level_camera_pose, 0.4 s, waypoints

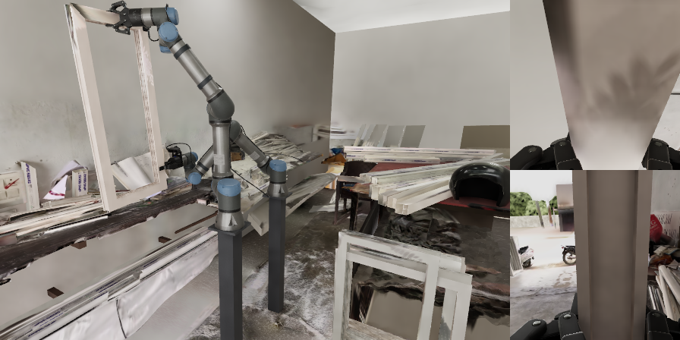R -559 344 1637, -48 6 -87, -87 2 48, 47. L -679 -395 1454, -100 4 0, 4 100 5, 52. Camera 600, 0 21 98, 100 0 0
R360586659452506413413502548047 L330401613400504500504600505052

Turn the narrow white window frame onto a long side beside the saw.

R376572694455541421414502550006 L314419593402521505521591536012
